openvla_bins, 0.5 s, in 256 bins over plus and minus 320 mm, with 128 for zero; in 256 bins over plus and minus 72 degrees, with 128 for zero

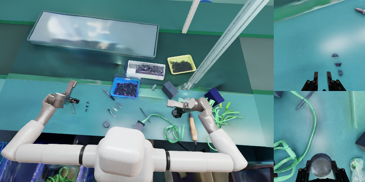R 287 160 1140, -27 31 91, 25 -89 38, 49. L -469 72 1202, 10 6 99, 94 32 -11, 19. Camera 1250, 1 -38 -93

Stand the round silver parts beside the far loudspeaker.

74 122 129 128 127 127 121 128 128 128 128 128 128 71
